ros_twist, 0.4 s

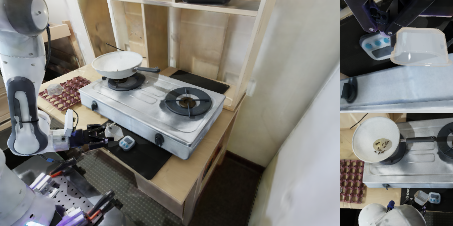R 375 66 40, 83 -50 -23, 51 86 -4, 65. Camera 101 -466 624, 61 44 -65, 58 -81 -1

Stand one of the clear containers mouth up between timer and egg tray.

twist: {linear: {x: -0.029, y: 0.016, z: -0.013}, angular: {x: 0.01, y: 0.01, z: 0.00}}
gripper: {position: 0.064}
